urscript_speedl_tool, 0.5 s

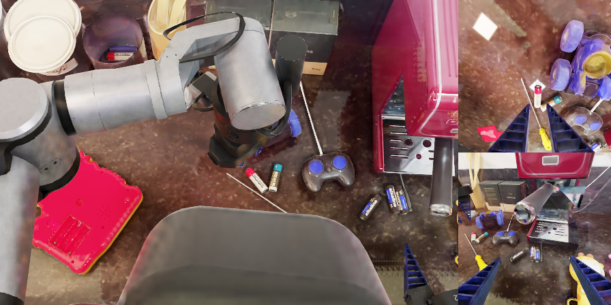R 313 807 155, -21 28 94, 98 1 21, 103. L 30 857 306, 1 100 1, 76 -1 64, 26. Camera 931, 0 94 34, 100 0 0

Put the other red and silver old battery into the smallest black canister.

speedl(in_tool([0.000, 0.000, 0.000, 0.00, 0.00, 0.00]), a=5) # right
rq_move(0) # right
speedl(in_tool([-0.023, 0.002, 0.009, 0.01, -0.01, 0.06]), a=5) # left
rq_move(190) # left
